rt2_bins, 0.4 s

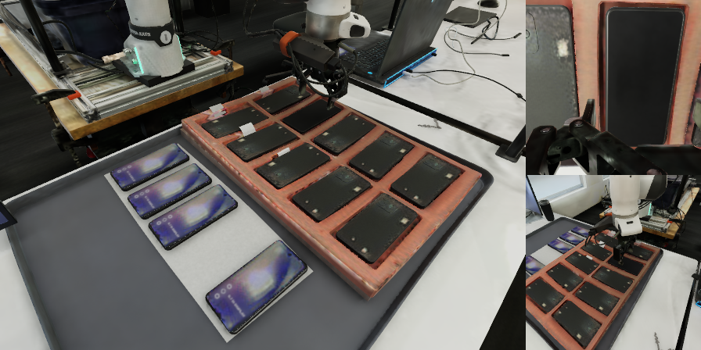R 507 118 77, -1 4 -100, -100 8 1, 88. Camera 858 -480 466, -47 54 -69, 74 67 2

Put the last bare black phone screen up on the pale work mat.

0 128 128 121 128 128 128 0
